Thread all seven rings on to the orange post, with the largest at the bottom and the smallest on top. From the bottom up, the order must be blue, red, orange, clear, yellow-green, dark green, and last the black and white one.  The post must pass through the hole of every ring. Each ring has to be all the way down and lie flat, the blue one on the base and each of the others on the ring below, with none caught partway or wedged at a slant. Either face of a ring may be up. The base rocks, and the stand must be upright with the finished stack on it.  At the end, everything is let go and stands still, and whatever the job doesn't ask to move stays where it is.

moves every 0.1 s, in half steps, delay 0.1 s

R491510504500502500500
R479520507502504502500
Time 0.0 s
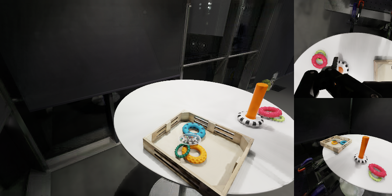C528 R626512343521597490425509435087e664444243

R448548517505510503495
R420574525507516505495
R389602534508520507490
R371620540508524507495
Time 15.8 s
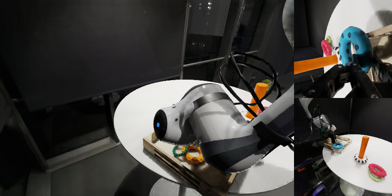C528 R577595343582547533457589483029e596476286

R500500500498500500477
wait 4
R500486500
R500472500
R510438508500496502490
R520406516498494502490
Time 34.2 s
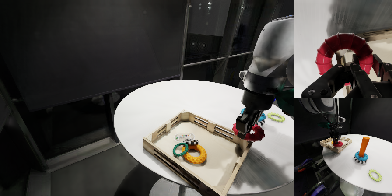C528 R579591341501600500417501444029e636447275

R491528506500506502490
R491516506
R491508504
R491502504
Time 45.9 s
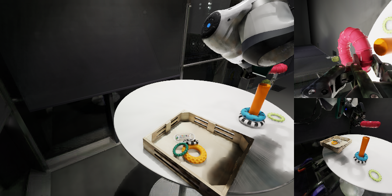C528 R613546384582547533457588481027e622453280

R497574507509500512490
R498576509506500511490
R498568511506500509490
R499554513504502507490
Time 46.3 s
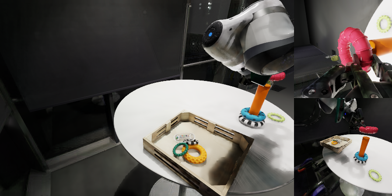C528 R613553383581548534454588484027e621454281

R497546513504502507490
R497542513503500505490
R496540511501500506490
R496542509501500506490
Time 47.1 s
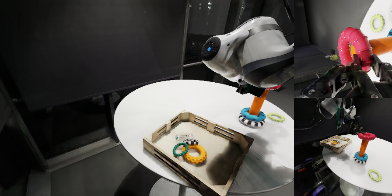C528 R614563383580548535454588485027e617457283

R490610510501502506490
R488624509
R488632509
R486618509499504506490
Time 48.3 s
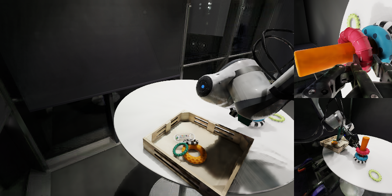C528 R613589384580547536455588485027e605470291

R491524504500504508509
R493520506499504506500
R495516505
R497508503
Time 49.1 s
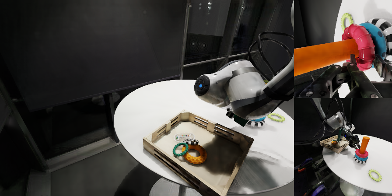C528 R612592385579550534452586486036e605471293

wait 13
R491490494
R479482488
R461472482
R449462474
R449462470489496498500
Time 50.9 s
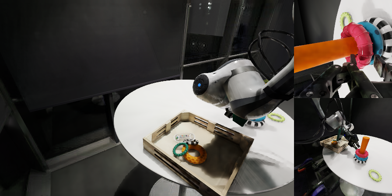C528 R608591384579551535451586486036e605470292

R451468470481490496500
R456478468462478496506
R460484466450470494506
R459488460440460495510
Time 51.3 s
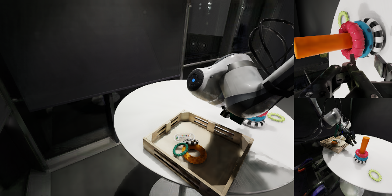C528 R600587379576554536453584474040e605468289

R457490454434454496505
R457492452430448497509
R455494450428442499505
R455496450431440501510
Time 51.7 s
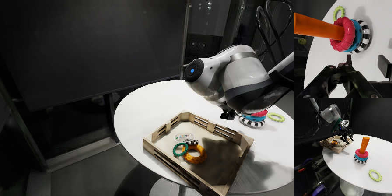C528 R591586374570562534466572439050e609464287

R455498450433436502505
R455498450437434501509
R455498450439432501505
R455496450441430500510
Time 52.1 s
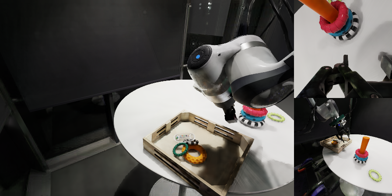C528 R583585367560573533490547412060e614460286

R453496451443428502506
R453496453447426503510
R453496453449424503506
R453496453454422504509
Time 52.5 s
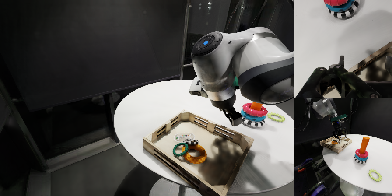C528 R574585360548582531524521405072e619456284

R453496453456420503505
R453496453460418504509
R455498452462416504506
R455504454466416505508
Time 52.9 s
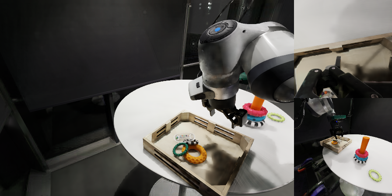C528 R566585353535589529560502420082e623454282

R455510454468414505500
R458518456473414506500
R458524458475412505500
R458530458479412507500
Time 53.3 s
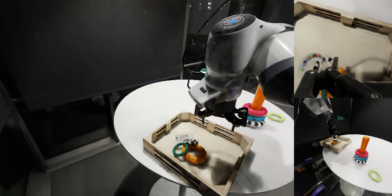C528 R558586347521594527588494453087e625452281

R459534460481412506500
R459538460485410507500
R457540460488410509500
R455542463491412508500
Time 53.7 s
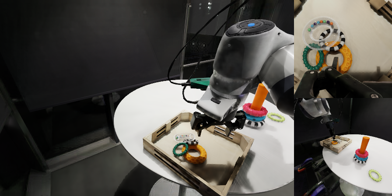C528 R551590340506597525600494496087e626452282

R456544466493416508500
R462540473497426507500
R467536478499436506500
R474530485501452506500
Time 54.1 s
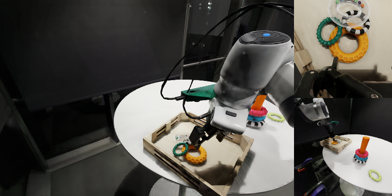C528 R545595335494597522594498535087e625454284

R479522490501464504500
R487516495499476504500
R489510498498486502500
R494508499498490502500
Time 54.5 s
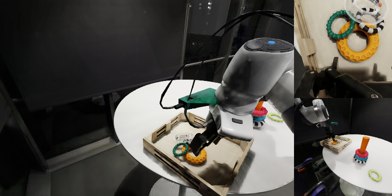C528 R543598333489597521587499549087e624455286

R494508499498492502500
R494508499498494502500
R494508499498494502500
R496508501
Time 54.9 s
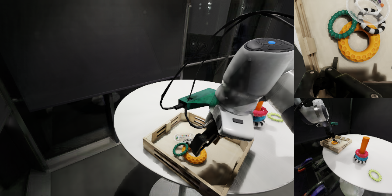C528 R543598333489597521586499551087e624455287

R496508501
R498504500
hold
hold
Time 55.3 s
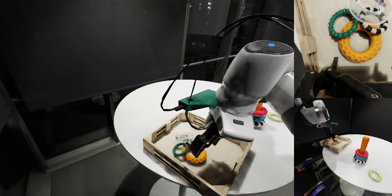C528 R543599333488597520585500553087e624456288

R497498503
R498498502
R498498502
R498498502
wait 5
R500514498500506500500
R499528494500510500500
R498542492500514500500
R494554491500514500500
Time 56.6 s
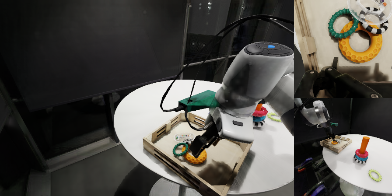C528 R543600333488597521586500551087e623456289

R492556493500510502500
R491556496500508502500
R492552502500506502500
R491548506
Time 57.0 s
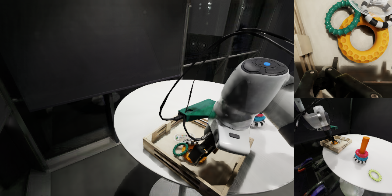C528 R543608332489597521587499548087e619460291

R485534515
R480522523
R479512527
R481506527
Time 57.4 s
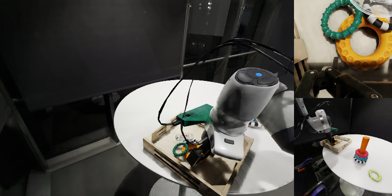C528 R542612333489597521588499548087e615463293

R488504519
R492504512
R497504507
R499504504
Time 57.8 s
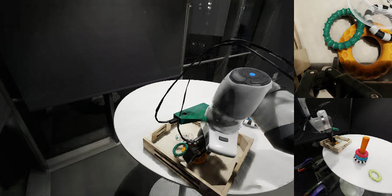C528 R540613336489597522588500547087e614464294

R501502504
R501502504
R501502504
hold
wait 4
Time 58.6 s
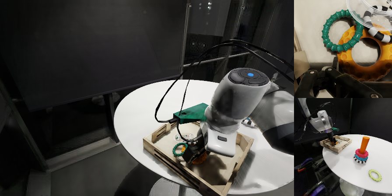C528 R540613336489597522589500547087e614465295

R503500497
R505500495
R505500493
R505500493
R505500493
R505498493
R503498493
R503498493
R503498493
R505498495
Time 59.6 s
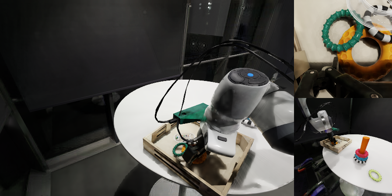C528 R540613336489597521588500547087e614465295

R503498497
R504496499
R502496500
R502496500
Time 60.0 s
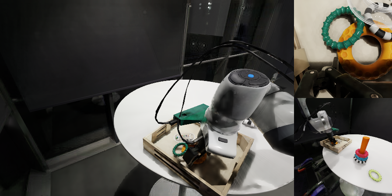C528 R540613336489597521588500547087e614465294

R500496500
R500494500
R500496500
hold
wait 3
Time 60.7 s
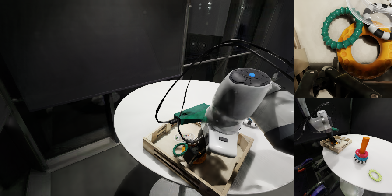C528 R541613336489597522588500547087e614464294

hold
R498500500500500500477
R498500500500500500477
R498500500500500500480
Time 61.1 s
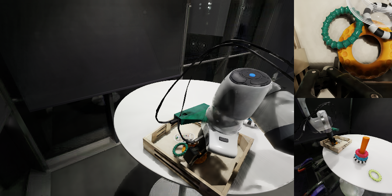C528 R541613336489597522588500547084e614464294

R500502500500500500481
R500502500500500500481
R500502500500500500481
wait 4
R502494498495500497490
R505486493491500496490
R509480484481500490490
R516474480474498483490
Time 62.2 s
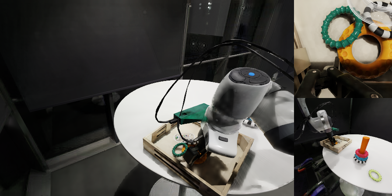C528 R540613335490597520589500546083e615464295

R521470475471498480490
R519470475469496480490
R520472467467496480490
R522474459466496483490
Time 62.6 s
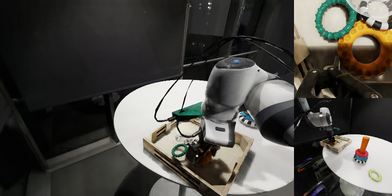C528 R544610331499600507589498545083e620463297

R521474455468496484490
R523472454472496485490
R513466466487494495490
R506460478498494502490
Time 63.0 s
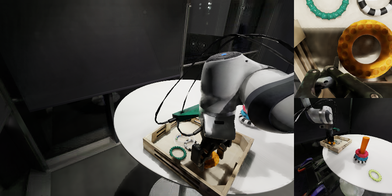C528 R548607325507600495589496545083e623462298

R500444492515496513490
R502432498529496520490
R501422504540498526490
R505418503547498527490
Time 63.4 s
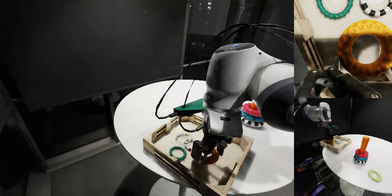C528 R546601326500600503589499546083e626458293

R508424500544498523490
R508432498538500523490
R508446498526500517490
R506460501517502513490
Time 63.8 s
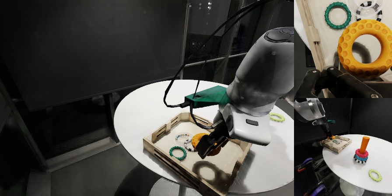C528 R545592327488596524588499547083e629451282

R506476501510502508490
R502486502505500505490
R502492500
R500494500
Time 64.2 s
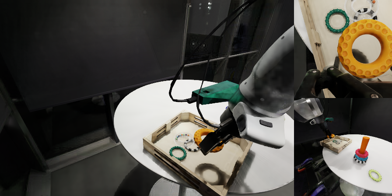C528 R546589327485594530588500547083e631449278

R500494500
R500494500
R500494500
hold
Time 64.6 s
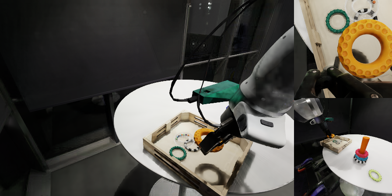C528 R546588327484594530588500547083e632449278

hold
hold
hold
hold
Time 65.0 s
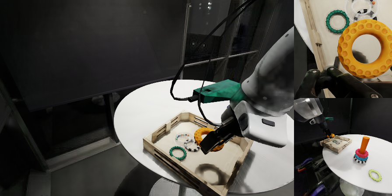C528 R546588327484594530588500547083e632449277

hold
R510498508500504498490
R520492516498508498490
R552480540498518498490
R578466561496526499490
R612452584495534497490
R635442596497540495490
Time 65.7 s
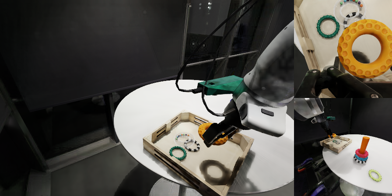C528 R552585332486594530593502538083e635447275

R648438599497544495490
R652436596496546493490
R649436593496546493490
R646438589497546495490
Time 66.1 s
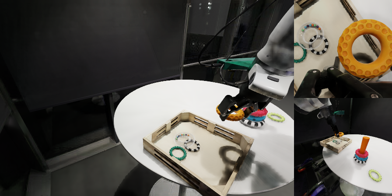C528 R572576350493595532599502514083e643444269

R644440590497544495490
R642442590497544495490
R638444591497544495490
R633442594497544495490
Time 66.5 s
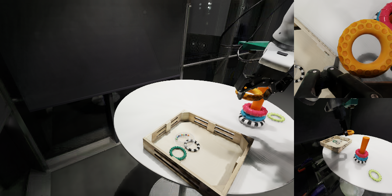C528 R594567364502594533599501490083e649443263

R617448588497542497490
R601454579497538497490
R575470562498532498490
R557482547495526497490
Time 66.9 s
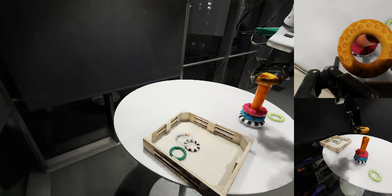C528 R613558378509594534595501470083e652443263

R535508531495518497490
R521532522495512497490
R509544514495508497490
R503548514495504497490
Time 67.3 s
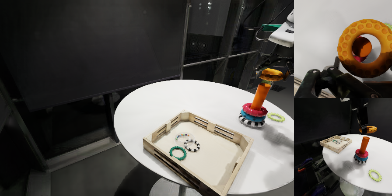C528 R619557381512594533592501462083e653443264

R499536515
R499524515
R499514516
R501508516
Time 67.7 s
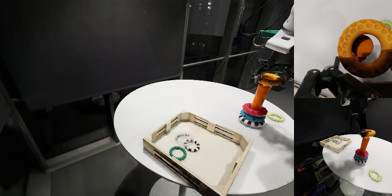C528 R619562381513594531592500461083e652443267

R499506515
R499506513
R495504507
R497502503
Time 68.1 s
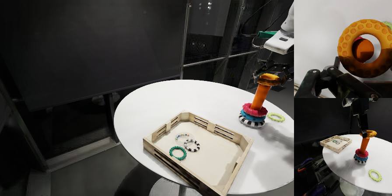C528 R620562383513594531592500461083e651444269

hold
hold
hold
R502498498
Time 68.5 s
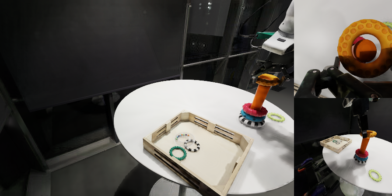C528 R619563383513594531592500461083e651444270

R502498498
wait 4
R501504496
R501512496
R501518496
R501526496
R499532496
R499536496
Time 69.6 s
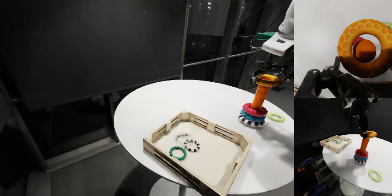C528 R619564383514594531592499461083e651444270

R497540497
R497544497
R497564495
R497584495
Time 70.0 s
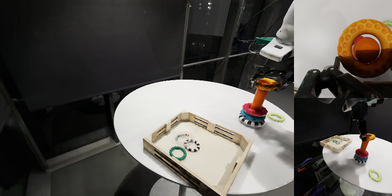C528 R619568383514594531592499461083e650445274

R497600495
R495610497
R498598498
R498582500
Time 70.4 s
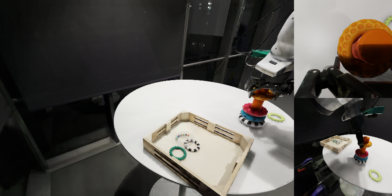C528 R619581382514594531592499461083e648447281

R498558502
R499540504
R497524507
R497514507
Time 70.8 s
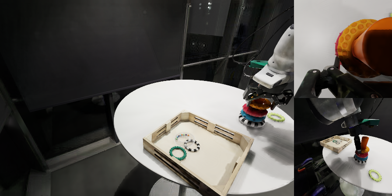C528 R619590381514594531592499461083e647449288

R497508507500500500514
R497506507500500500505
R497506505500500500505
R497506505
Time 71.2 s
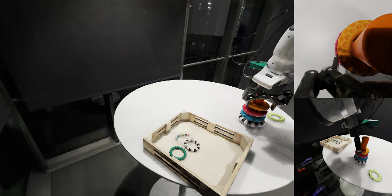C528 R619590382514594531592499461087e647450289

R497506503
R498504502
hold
hold
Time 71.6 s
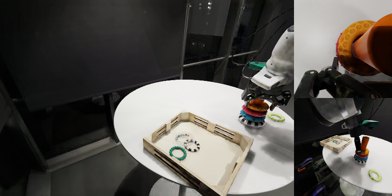C528 R619591382514594531592499461087e646450290

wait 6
R495492487
R489486476
R474476454
R461468433
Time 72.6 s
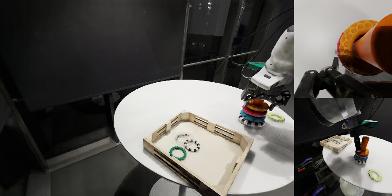C528 R618591382513594531592500461087e646450289

R428476423493502497500
R406488422489502494500
R375502424484504493500
R356514430482504492500
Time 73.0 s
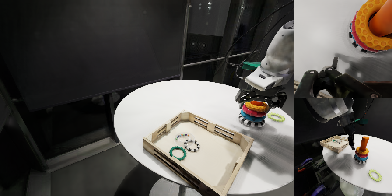C528 R605589374512595529592500462087e643449286

R344522439479504490500
R337532447478504490500
R334538452478504490500
R333542454478504490500
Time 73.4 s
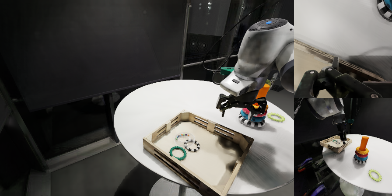C528 R581590363515596522592494462087e635452288

R333542454478506490500
R331542454476506491500
R335538455476504491500
R340536459476504491500
